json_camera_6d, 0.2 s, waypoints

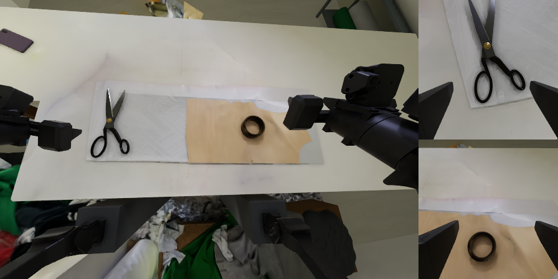R 235 -90 311, -9 -58 81, 100 -2 10, 86. L -397 -28 354, 0 -11 99, 98 18 2, 85. Camera 539, 7 -23 -97
{"right": {"position": [0.235, -0.090, 0.311], "rotation": [0.039, -0.817, -0.576, 0.995, -0.020, 0.097], "gripper": 0.086}, "left": {"position": [-0.397, -0.028, 0.354], "rotation": [0.178, -0.978, -0.112, 0.984, 0.177, 0.018], "gripper": 0.085}}

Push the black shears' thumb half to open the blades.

{"right": {"position": [0.235, -0.090, 0.311], "rotation": [0.038, -0.817, -0.576, 0.995, -0.021, 0.096], "gripper": 0.086}, "left": {"position": [-0.400, -0.029, 0.345], "rotation": [0.179, -0.972, -0.154, 0.984, 0.178, 0.017], "gripper": 0.086}}
